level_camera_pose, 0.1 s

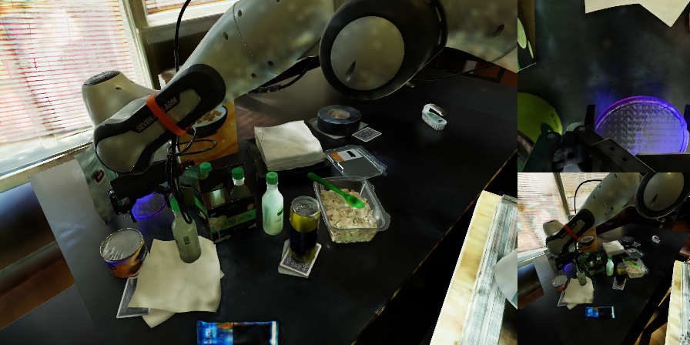R -286 525 551, 1 100 3, -83 3 -56, 82. Camera 560, -2 60 80, 100 4 0
R429631388501600503417503444082

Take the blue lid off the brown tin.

R427637387500600500416500446042
